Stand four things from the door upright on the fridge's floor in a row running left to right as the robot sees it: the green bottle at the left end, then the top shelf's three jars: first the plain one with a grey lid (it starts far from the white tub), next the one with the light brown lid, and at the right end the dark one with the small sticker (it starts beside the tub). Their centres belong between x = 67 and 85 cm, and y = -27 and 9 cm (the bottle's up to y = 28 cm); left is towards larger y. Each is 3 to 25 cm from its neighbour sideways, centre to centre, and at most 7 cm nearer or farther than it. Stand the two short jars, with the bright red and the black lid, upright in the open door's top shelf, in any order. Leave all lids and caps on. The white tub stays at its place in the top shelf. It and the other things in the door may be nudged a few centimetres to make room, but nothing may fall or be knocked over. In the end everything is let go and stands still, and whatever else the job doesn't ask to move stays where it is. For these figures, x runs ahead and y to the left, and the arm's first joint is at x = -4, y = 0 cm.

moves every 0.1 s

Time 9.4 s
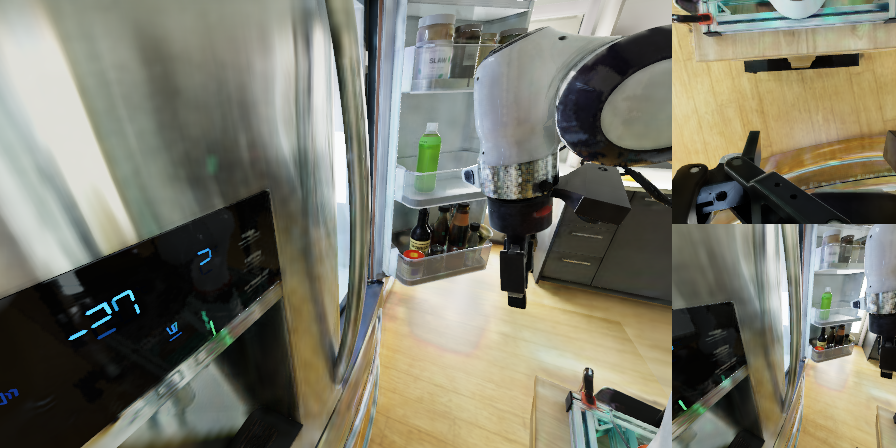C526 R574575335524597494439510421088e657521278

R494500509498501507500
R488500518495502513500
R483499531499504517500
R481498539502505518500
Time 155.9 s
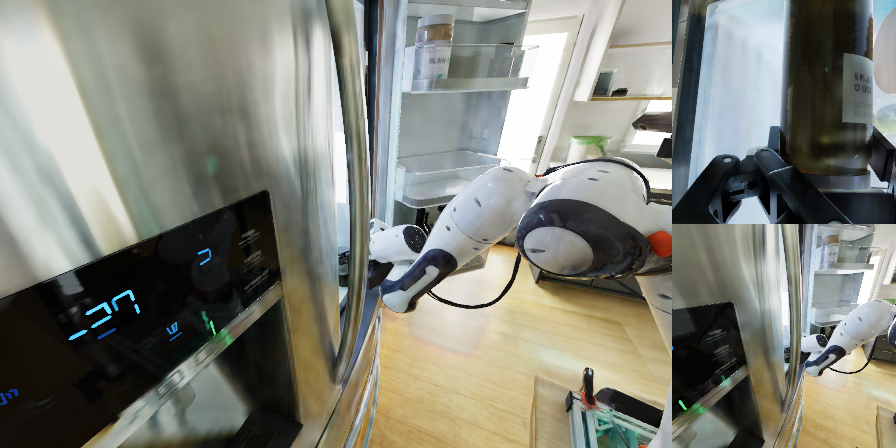C526 R501628447448554566422500438062e586540335

R519506476497499498490
R519506477497499499490
R518506479
R517505480
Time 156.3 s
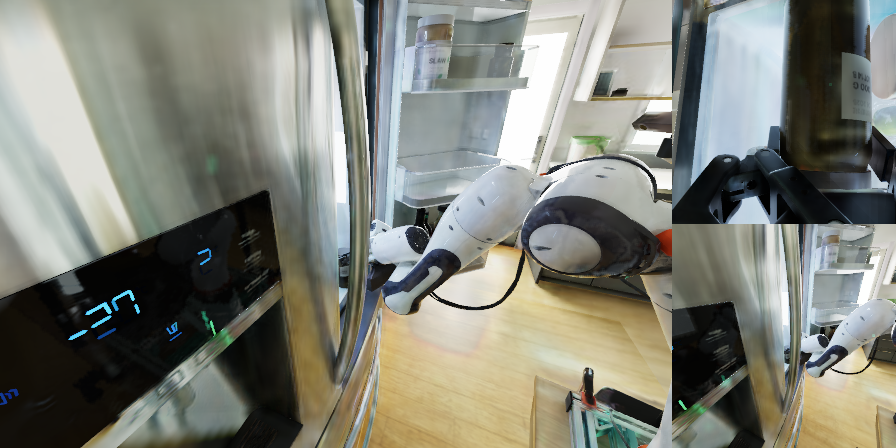C526 R502628446448555565422500437062e587539334

R516505482
R515505483
R514505484
R514505485
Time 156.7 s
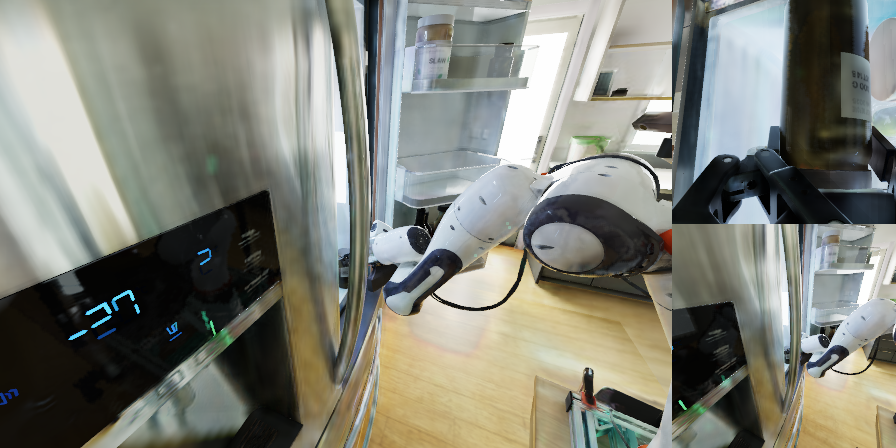C526 R503628445448555565422500437062e587539334

R514505485
R513504485
R508497494499500499490
R502490503
R493487514500501500490
R483484524501501501490
R472484531503500503490
R462484536504499505490
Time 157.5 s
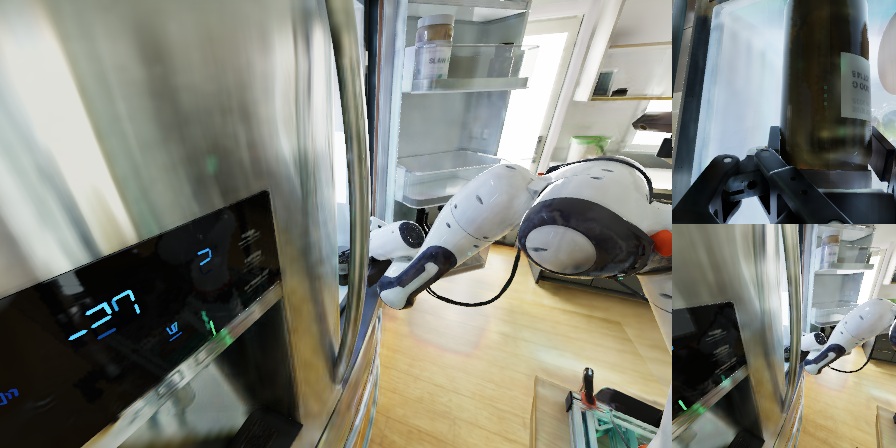C526 R500628450450557566421502439062e586541336

R466484529504499505490
R463484524504499506490
R464485519503499506490
R466485514502499506490
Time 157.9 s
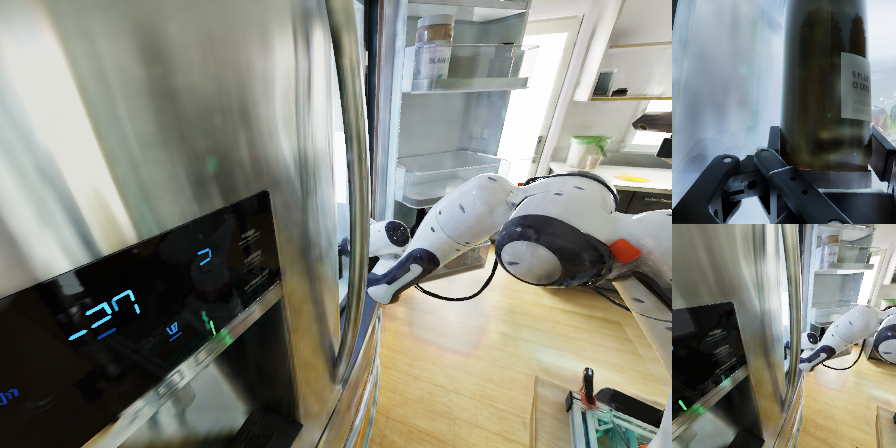C526 R492628457450554567421503438062e582547340

R468486512502499506490
R471488510501500506490
R475488509501500506490
R478489508501500506490
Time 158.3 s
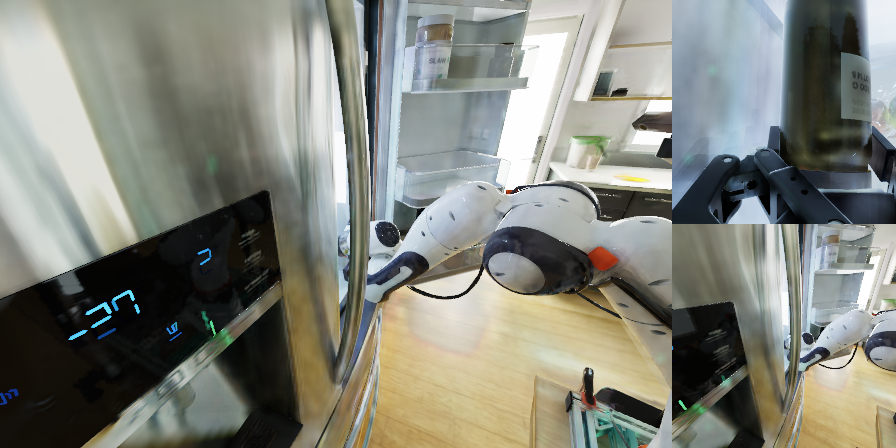C526 R486628460449553568422503438062e579552341

R480490506501500505490
R484493504500500505490
R487496502500500505490
R490499500500500505490
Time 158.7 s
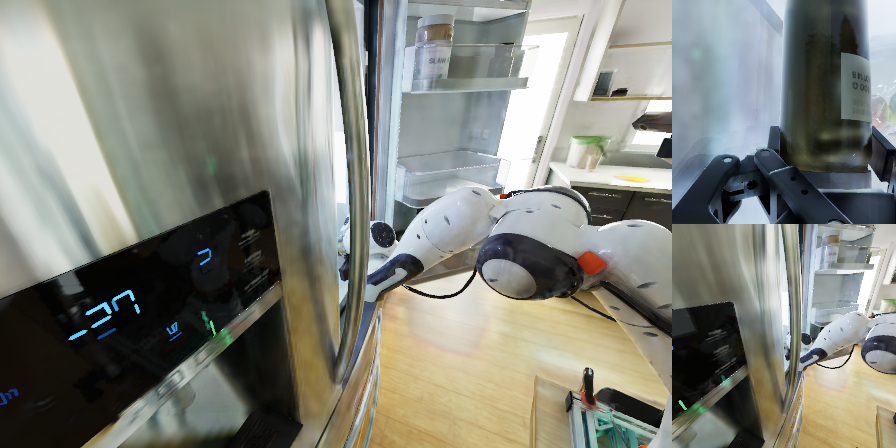C526 R484628461448552568422503438062e578554342

R491500499499500505490
R492500499499500504490
R493500498499500504490
R494500498499500504490
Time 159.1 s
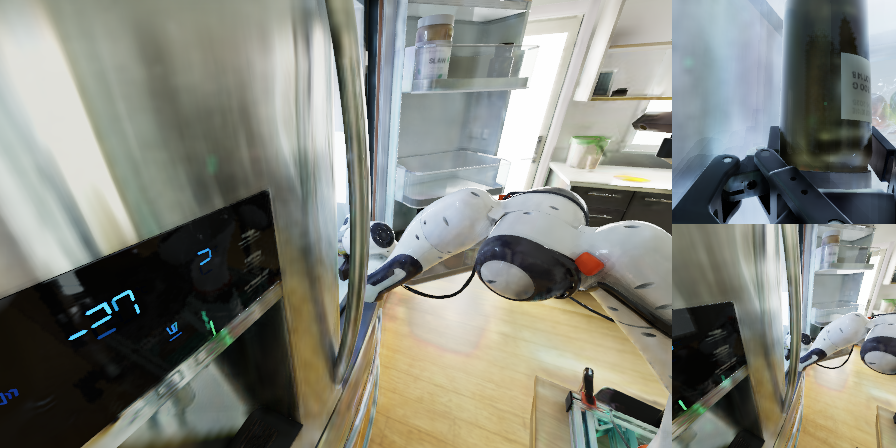C526 R483628461448551568422503438062e577555343

R494500498499500504490
R494500498499500504490
R494500498499499504490
R495500498
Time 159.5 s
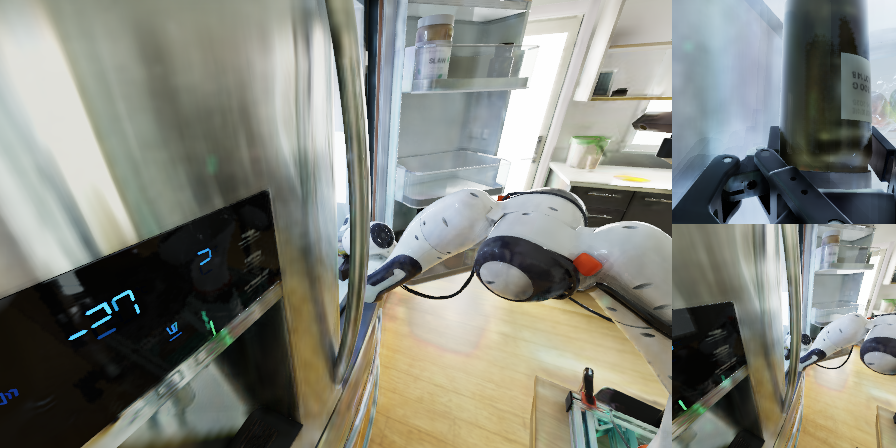C526 R483628462448551568421501438062e577555343

R496500497
R496500497
R496500497
R497500497
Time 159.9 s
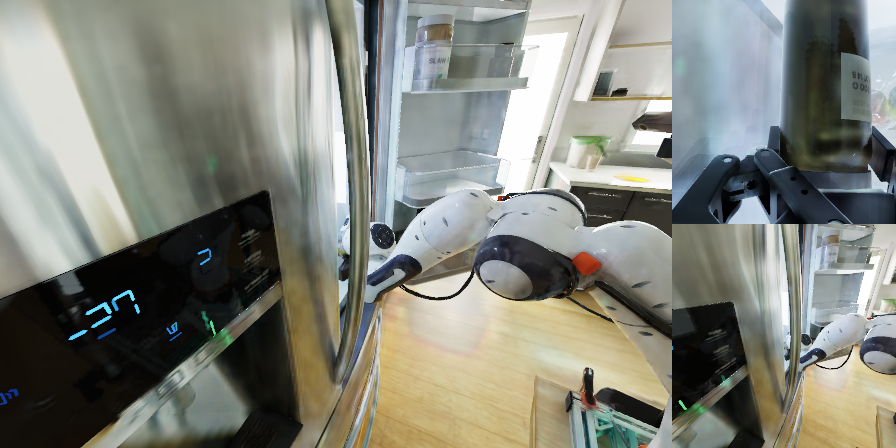C526 R482628462447550568421500438062e578555343

R497500497
R499499498500499500516
R501499499500499500516
R501499499500499500516
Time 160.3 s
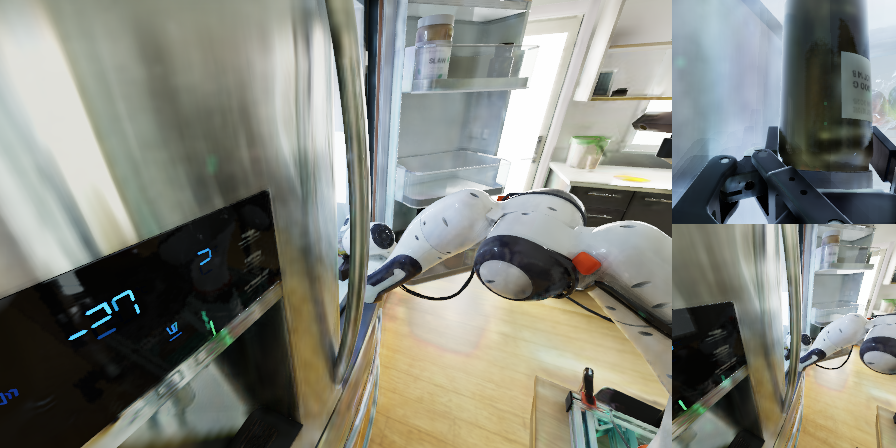C526 R482629461447550568421500438071e578556343

R501499499500499500513
R501495500
R502491501
R501490501
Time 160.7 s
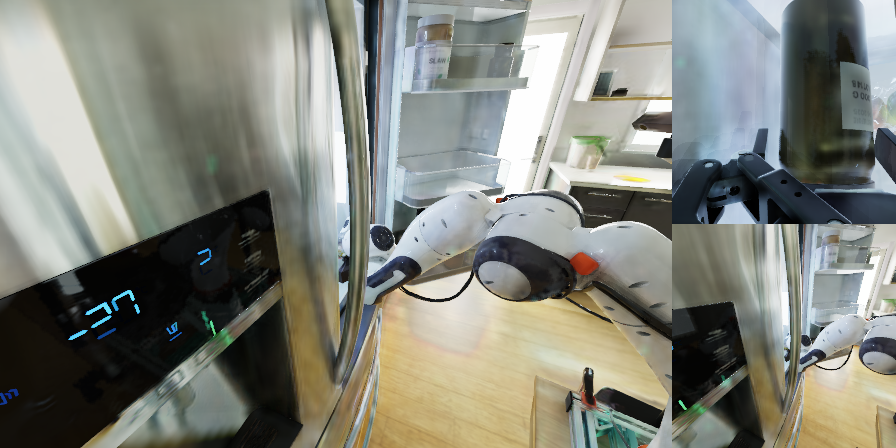C526 R482630461447551568421500438077e577556344

R501491500
R501494499
R502496498
R502497498
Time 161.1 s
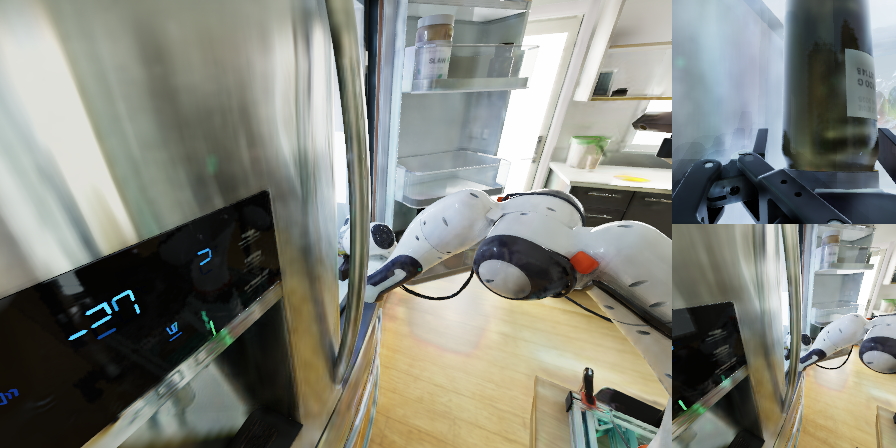C526 R482628462446550568422500438077e578556344

R502498497
R502500497
R502502497
R502503497
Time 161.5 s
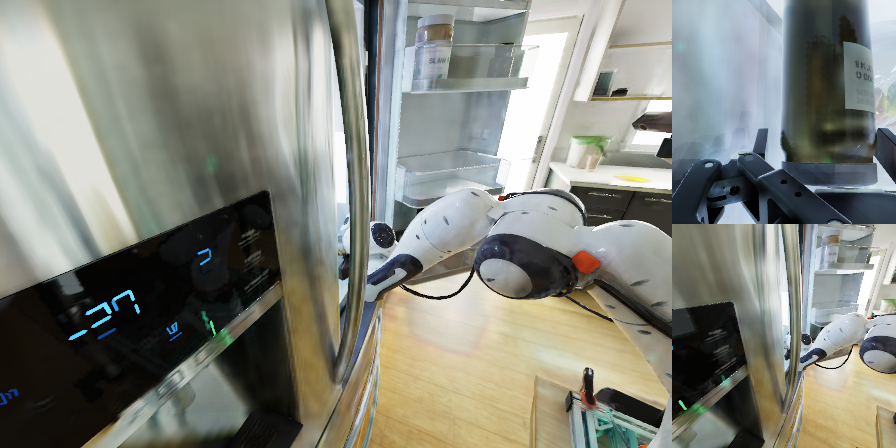C526 R482628462446549568422500438077e578556344

R503503498
R502501498
hold
hold
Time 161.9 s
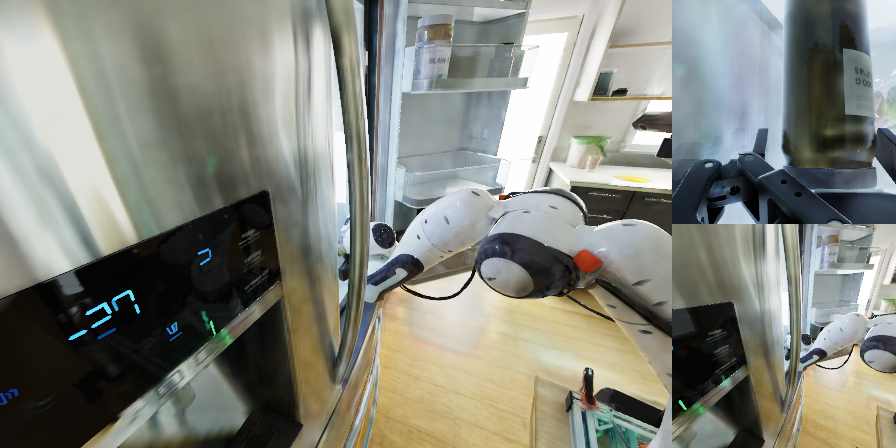C526 R482628461446550568422500438077e578555344

hold
hold
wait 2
R506496491
R512491482499500499500
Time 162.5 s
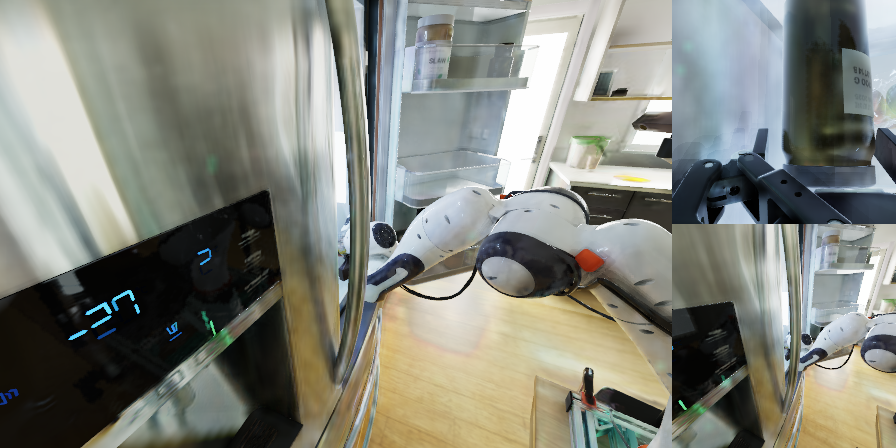C526 R483628461446550567422500438077e579554343

R517486473498500498500
R522481467
R526479462497497497500
R529479458497494496500
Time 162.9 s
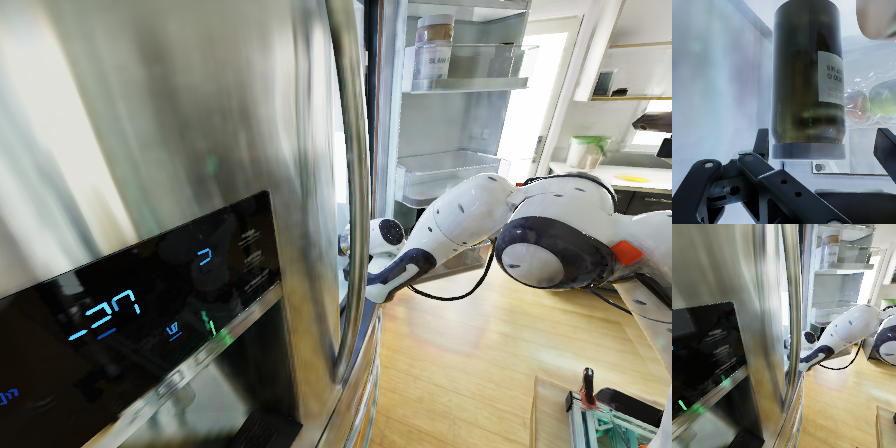C526 R487624452446553565423500436077e583545338

R527482465497494496500
R528482465496492496500
R528483465495490496500
R525485469495490496500
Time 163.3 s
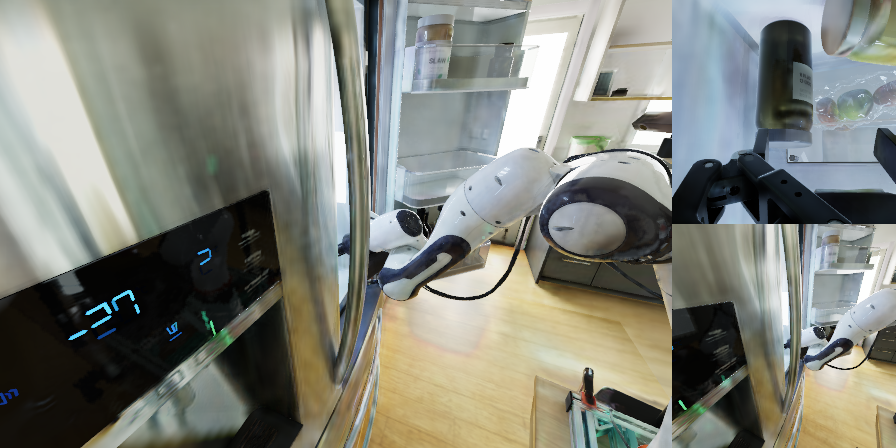C526 R493619440442558557430501428077e594535336

R526483469495489495511
R523485473496490495511
R518488480496492496511e549487509
R516488482496493497500e548492510
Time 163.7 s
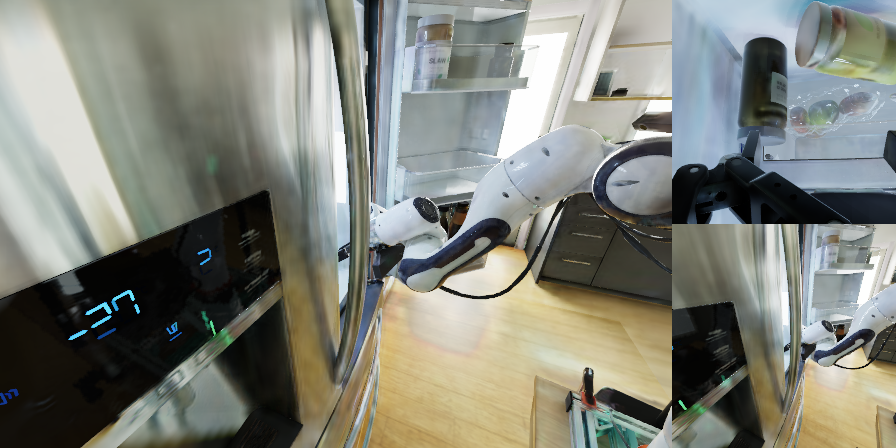C526 R498615431439563548438500421088e610529339

R513491489498494498500
R511492491498494498500
R511493494499494498500
R508492495498494498500
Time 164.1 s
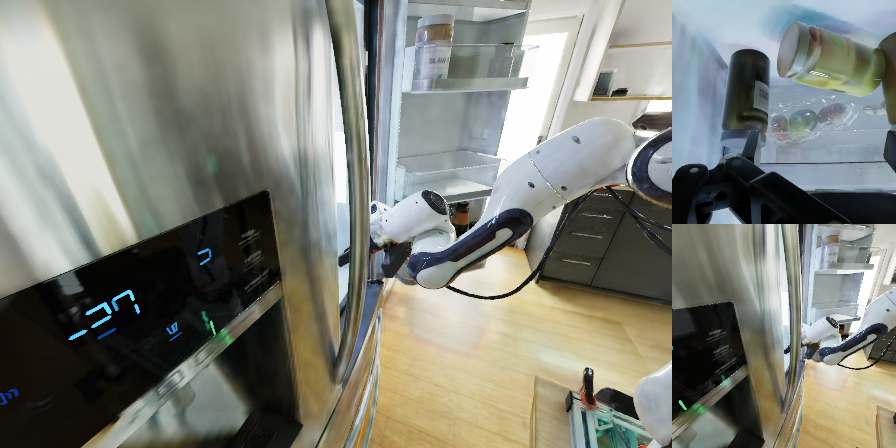C526 R501614423438566542445501417088e620527340

R506491499498495499500
R504491503498496501500
R502490506498496502500
R501490506498497503500
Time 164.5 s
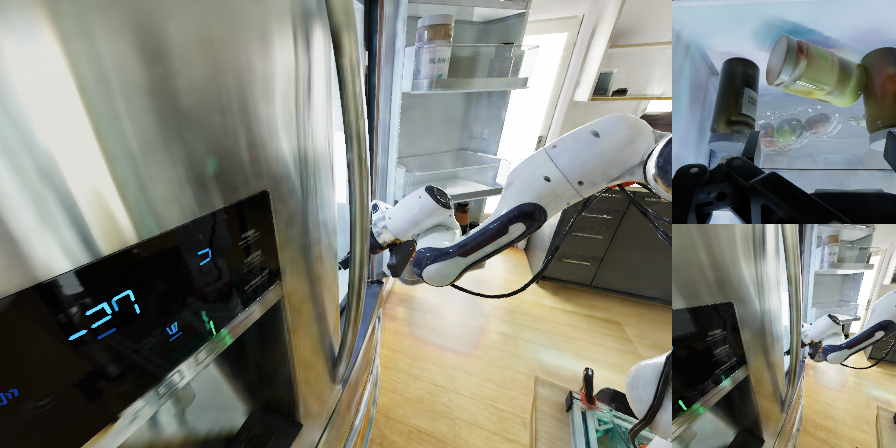C526 R502613419439569538450503414088e626526340

R501489507498497503500
R501488508498497503500
R501489511498498504500
R500488513498500504500
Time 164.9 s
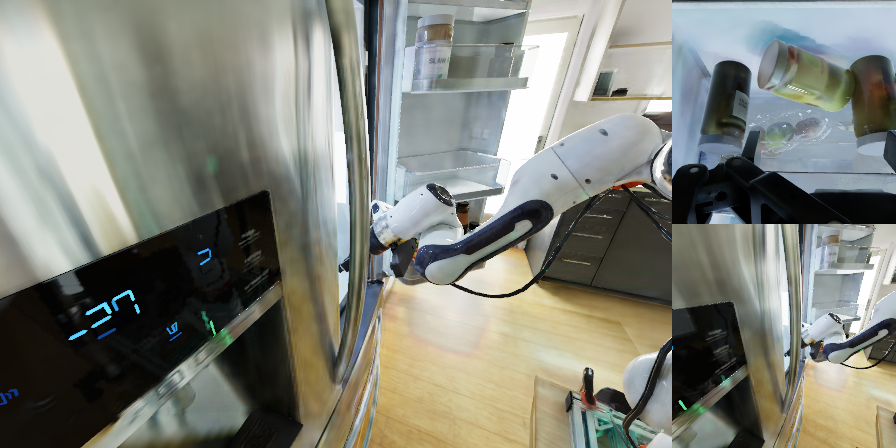C526 R503613417439571535453503412088e629527341

R499489515498501505500
R499489516498501505500
R499489516499501505500
R499489516499501505500
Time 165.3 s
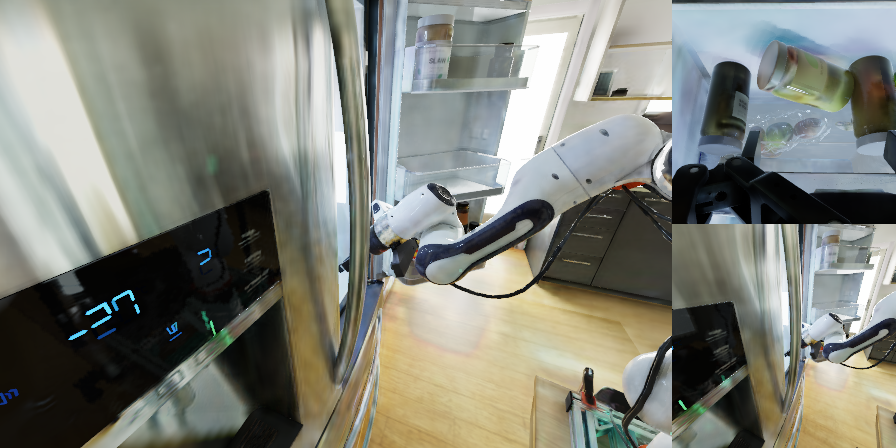C526 R503613417438570535453503412088e630527342

R498489515499501505500
R497490512499501504500
R496493507499500503500
R496496502
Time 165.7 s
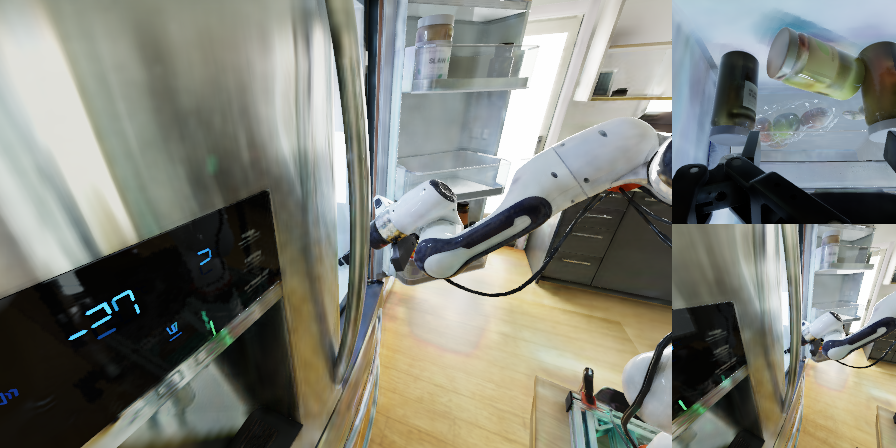C526 R503611421436568535452500412088e632529344

R497499499
R499500498
R501501498
R501501499
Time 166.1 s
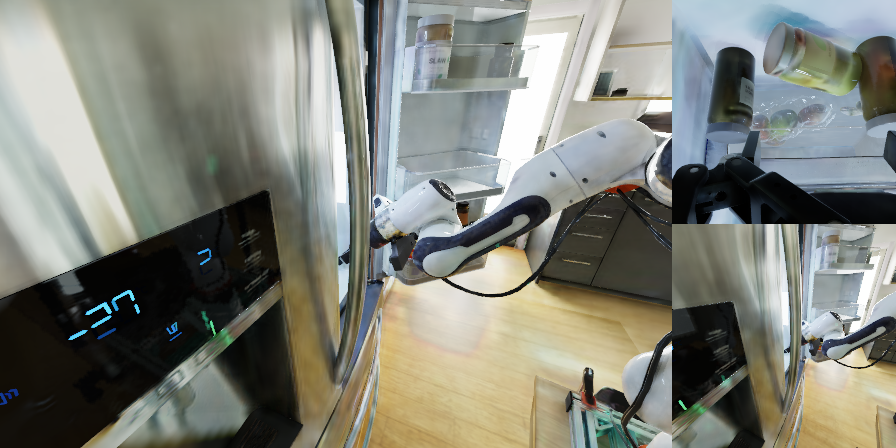C526 R502610421435568534453499412088e632529345

R502501499
R502501499
R502501499
R502501499
R502501499
R502501499
R502501499
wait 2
R499504501495507501500
R496507504490512503500
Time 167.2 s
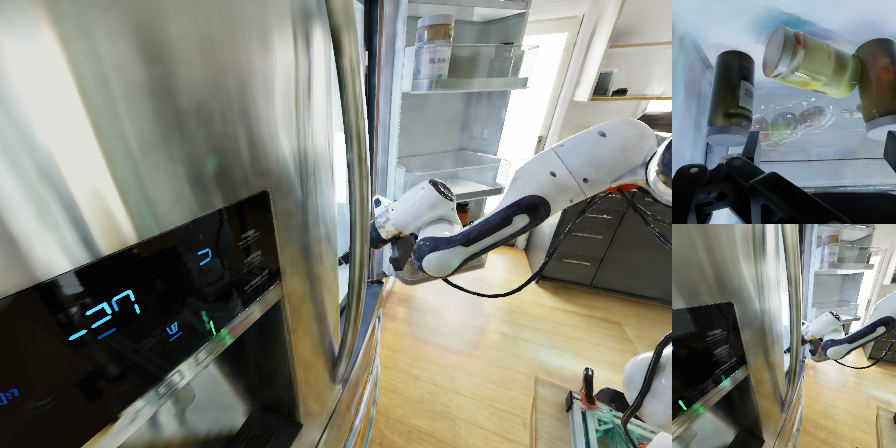C526 R502611421436569534451497413088e631529344

R492510505486518504500
R490511507484520504500
R488509509484522505500
R488507510484522505500
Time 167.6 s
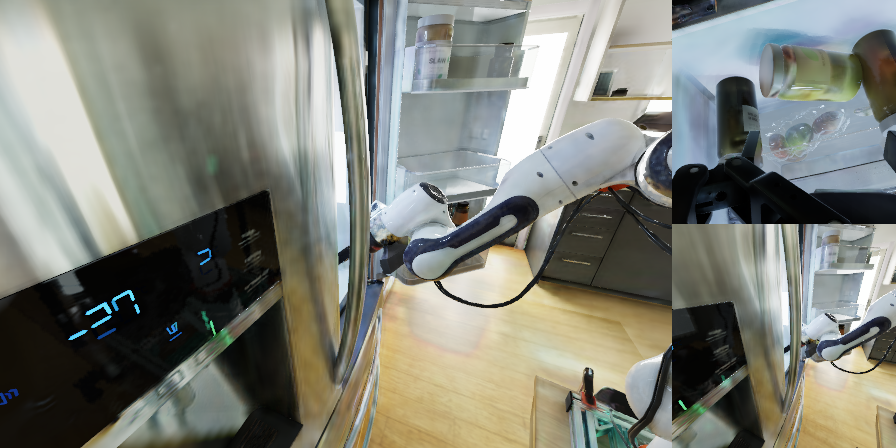C526 R500615421439572534437482425088e626528343

R489508510483523505500
R489509510483522505500
R490510509483522504500
R490512509483522504500
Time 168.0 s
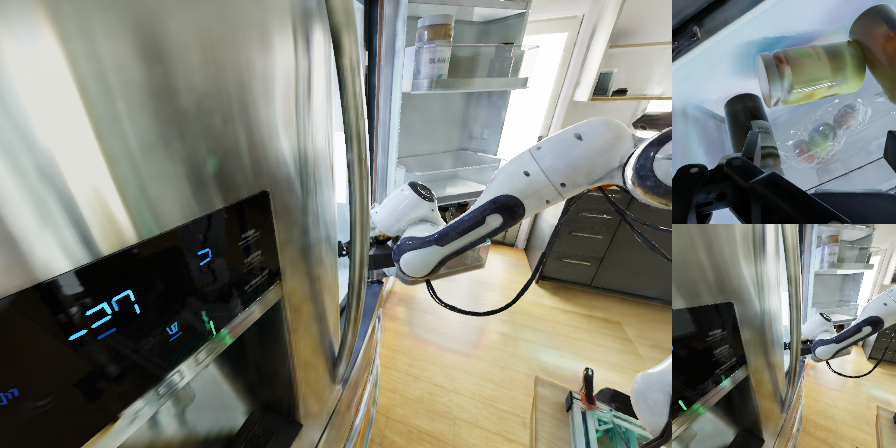C526 R497617423443574535424468444088e620528342

R490513508482522504500
R490514508482522504500
R490515507482522504500
R491516507481522504500
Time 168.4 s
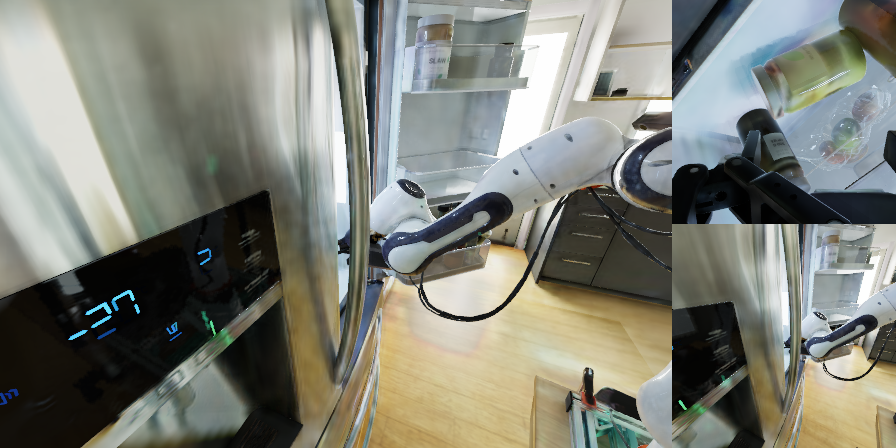C526 R495618424447578534416457468088e616529342

R491518506481522504500
R490519506481521504500
R490520507481521504500
R490522507480520504500
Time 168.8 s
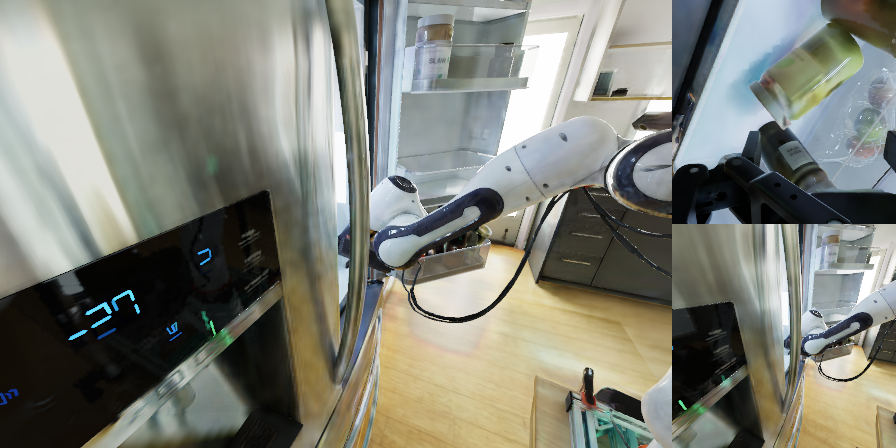C526 R494619425451581532414450494088e613529341

R489524507480520505500
R488525508479520505500
R488527508479520505500
R488528508479520505500
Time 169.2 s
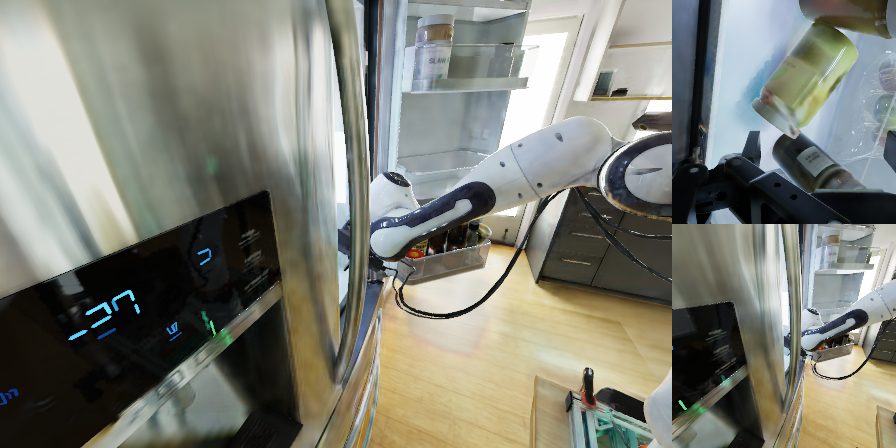C526 R493620426453584527418447521088e612531342

R488528508479519506500
R488528508479519506500
R489528508478519506500
R490527509478519506500
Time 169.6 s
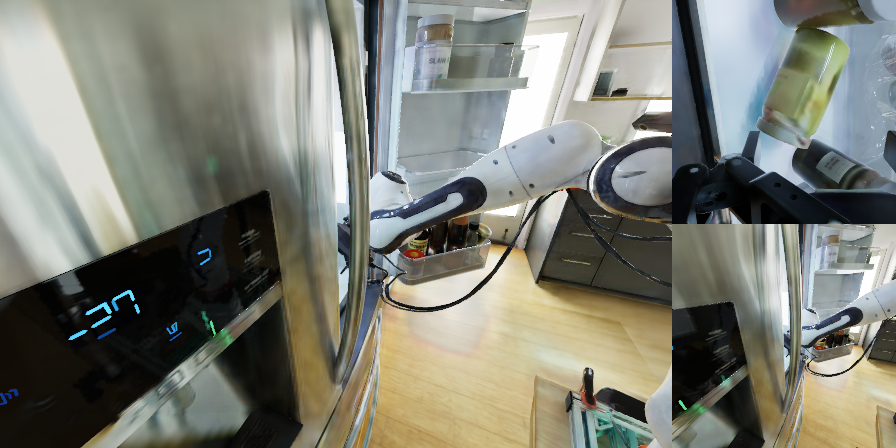C526 R492622426452585520427448545088e611533345

R491527508478519506500e490521521
R491527508478519506500e491520521
R491529508480516506500
R491530507483514505500
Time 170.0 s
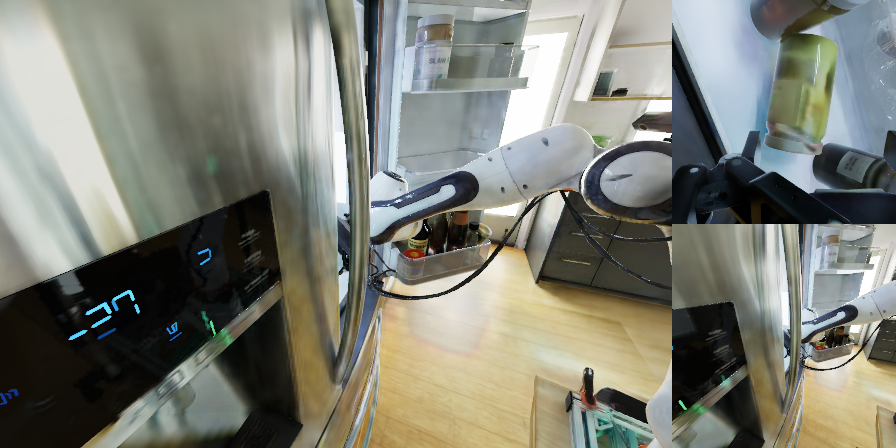C526 R491623427449585513441454566088e610534347

R491532507484512505500
R492531506486509504500
R493528506490506502500
R494525506493504501500
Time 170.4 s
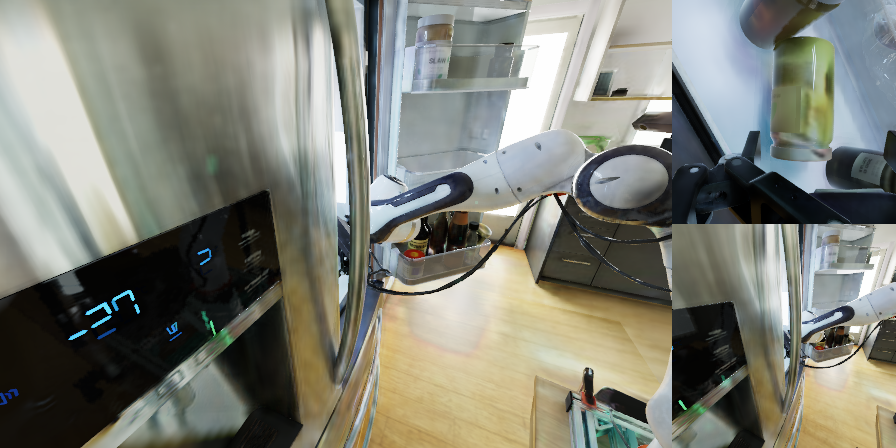C526 R490626428447584510448458574088e610536349

R495522505494502500500
R495521504495501500500
R495521503495501500500
R495520503496501500500
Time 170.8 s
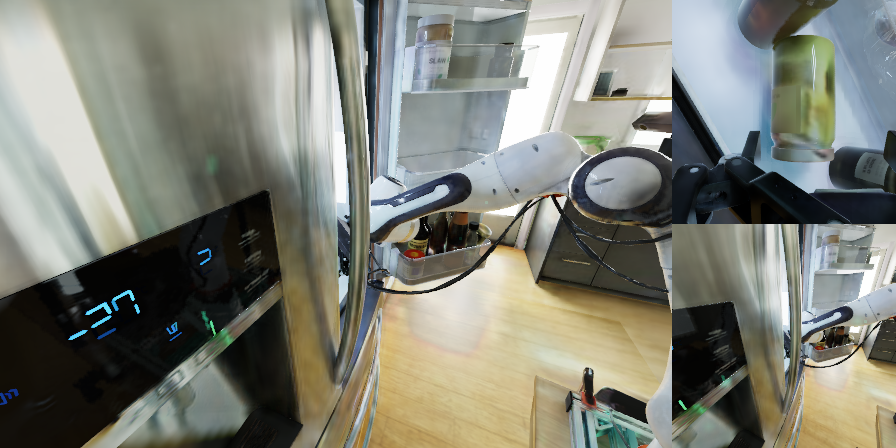C526 R490628428447584508449460576088e610538351

R496518502
R497513501
R499506501
hold
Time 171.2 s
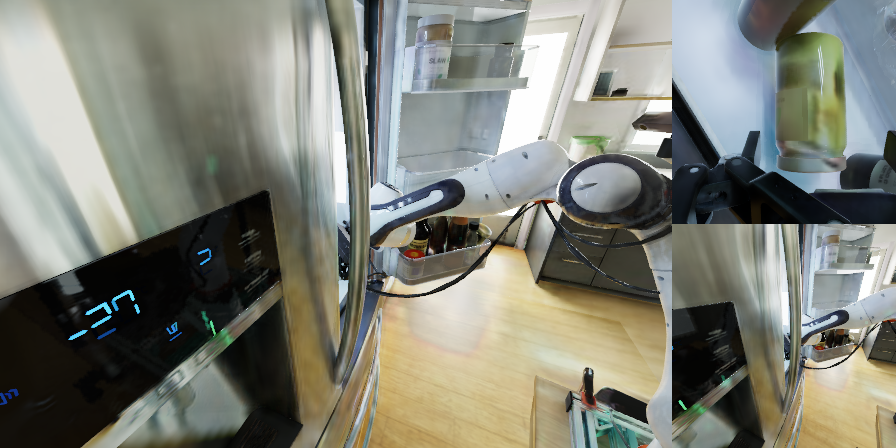C526 R488632429446584506450462578088e609541354

R503497501
R504497500
R504499499
R504499499
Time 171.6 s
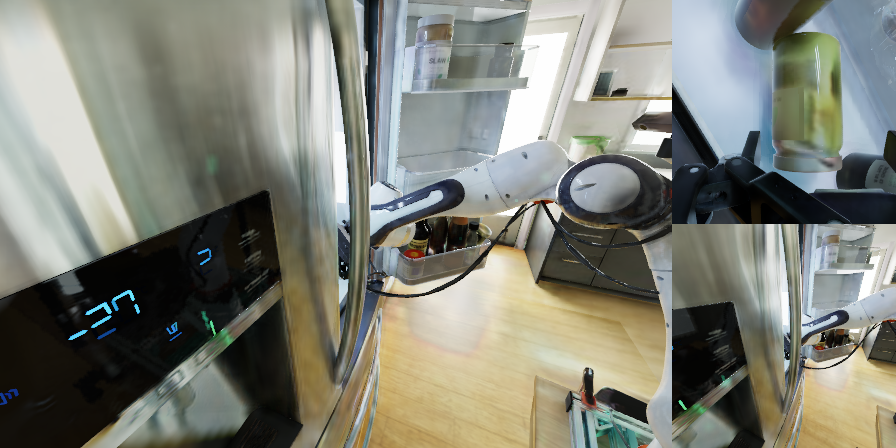C526 R488632429446584506450462577088e609541354

R504499499
R504499498
R504499498
R503499498
R503500498
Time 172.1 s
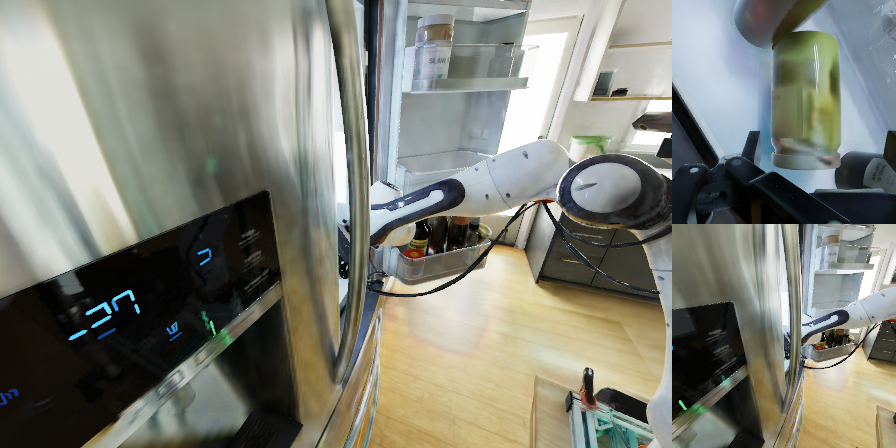C526 R488631429446584507449461577088e609541353

R503501498
R502501498
R501501498
hold
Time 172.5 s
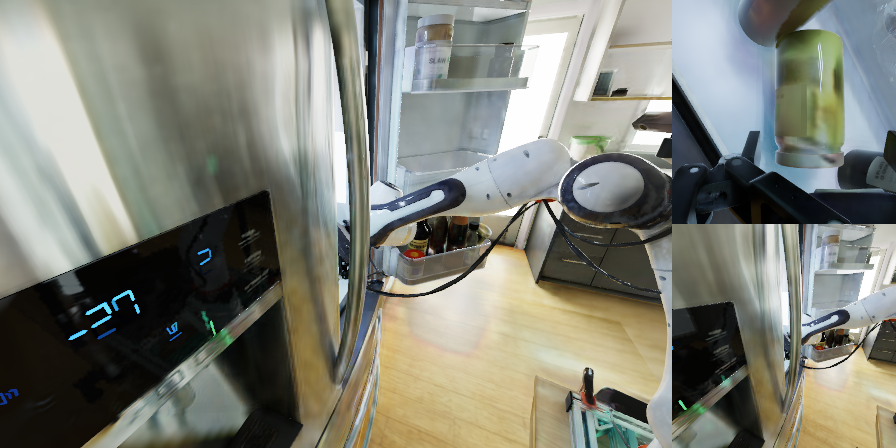C526 R489631429447585507449462577088e609540353

hold
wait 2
R495510500
R491521500
R486529500
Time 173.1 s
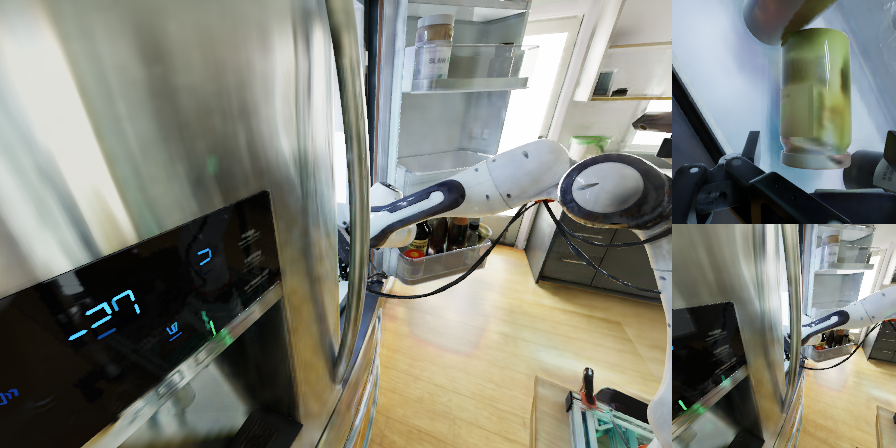C526 R489633428448585507449463577088e608541353

R481533502
R480527504
R480525507501500503500
R480520510501500503500
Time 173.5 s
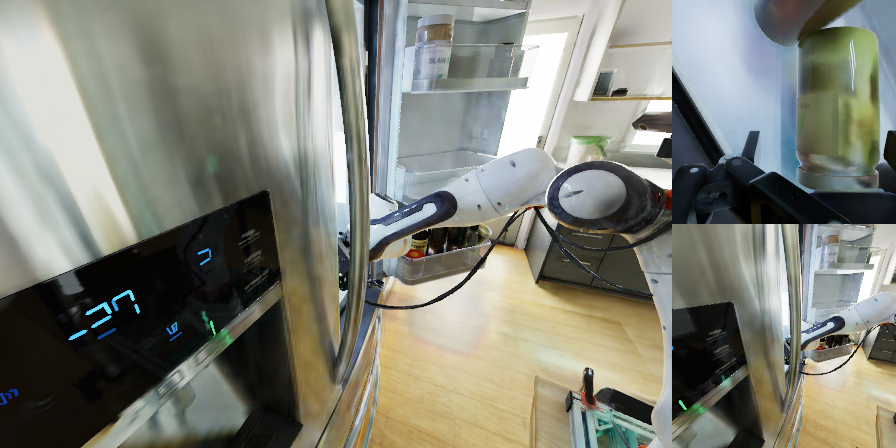C526 R487641426449586507448463577088e605543354

R480518511501500503500
R481515511500501503500
R481514511500501504500
R482513510500501504500
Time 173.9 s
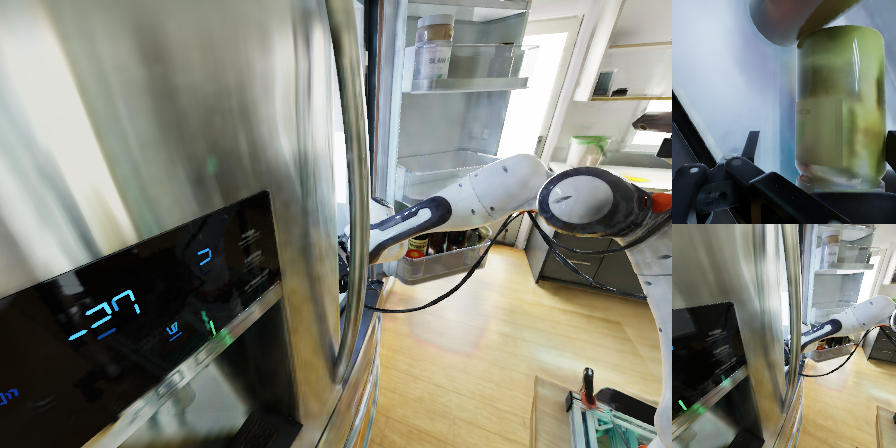C526 R485643427449586507448463577088e603546355

R483515509500500503500
R483516509
R483518507
R484517506
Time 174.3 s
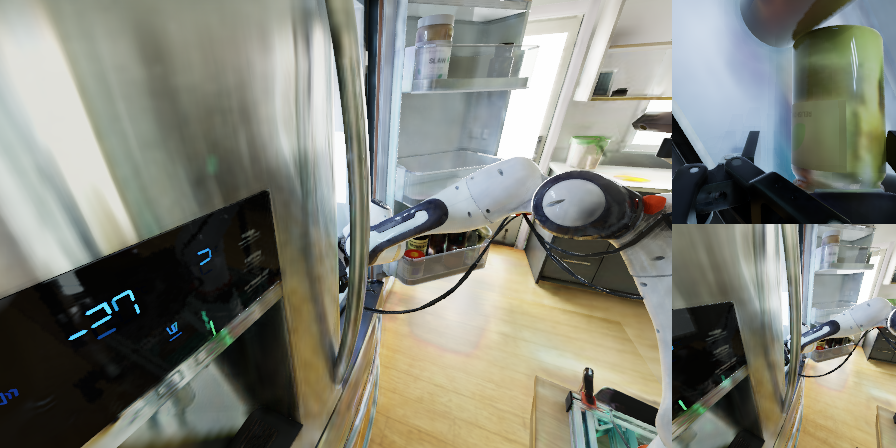C526 R483644428449585508449462577088e602547356

R486516505
R488515504
R489514503
R490513503
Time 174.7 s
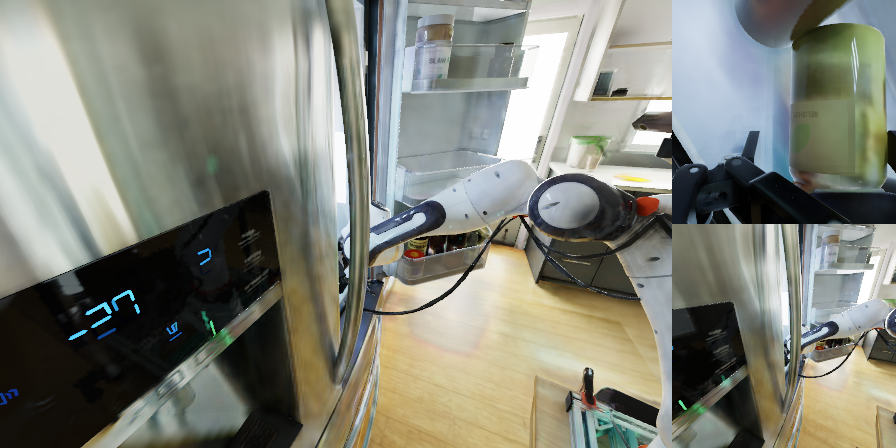C526 R482646429448585508449462577088e601549357

R491512502
R493510501
R495506501
R497502501
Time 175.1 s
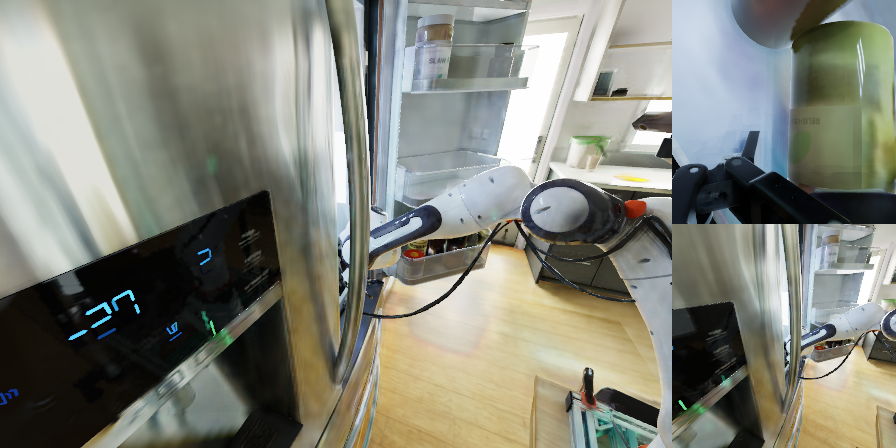C526 R480649429447585507449462577088e600551359

R498499501
R499497501
R500496500
R500496500
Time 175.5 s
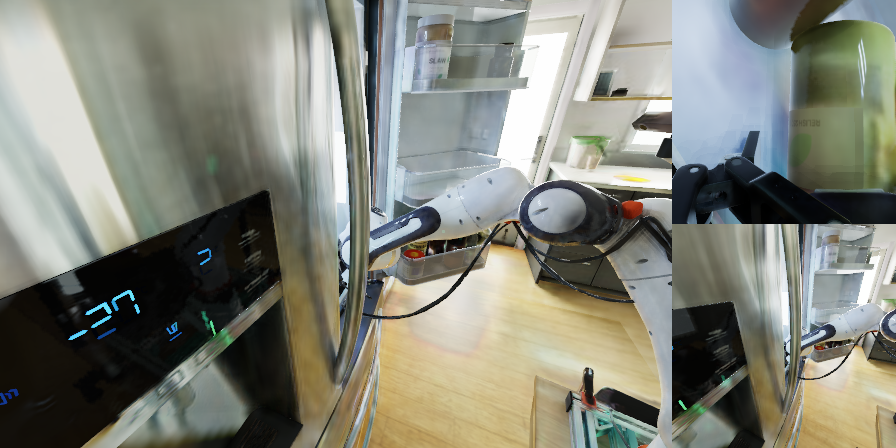C526 R480649429447585507449462577088e600552359

R500496501
R501497501
R502498501
R502499500
